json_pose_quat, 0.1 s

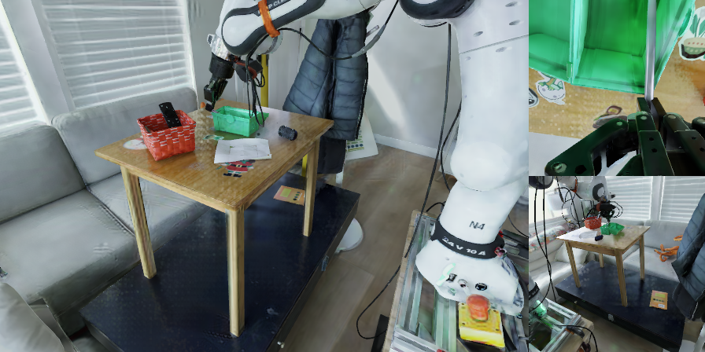R 755 -32 78, 36 10 -93, -26 97 0, 7. Camera 142 670 369, 43 -74 -52, -86 -51 0
{"arm": {"position": [0.755, -0.032, 0.078], "rotation": [0.190, -0.129, 0.973, 0.027], "gripper": 0.007}}

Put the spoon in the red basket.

{"arm": {"position": [0.755, -0.033, 0.103], "rotation": [0.192, -0.126, 0.973, 0.023], "gripper": 0.000}}
